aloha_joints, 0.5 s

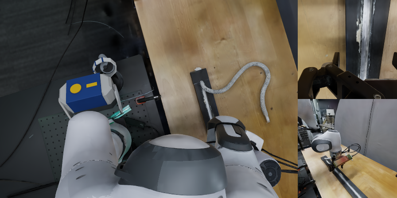R joints -12 18 -4 -147 2 166 -110, 418 -129 44, 0 -1 -100, -100 -1 0, 85. Camera 181 98 900, -1 4 -100, 97 -24 -2
[-0.217, 0.317, -0.069, -2.573, 0.036, 2.901, -1.913, 0.97]

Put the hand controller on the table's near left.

[0.086, -0.002, -0.120, -2.851, -0.393, 2.841, -1.324, 0.79]
